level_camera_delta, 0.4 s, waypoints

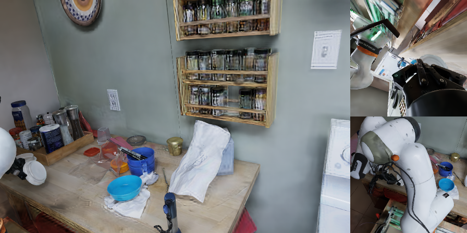R -565 432 711, 78 51 -36, 12 45 88, 3. Camera 521, -3 34 94, 100 9 0

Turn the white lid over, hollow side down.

R515533509513494487497
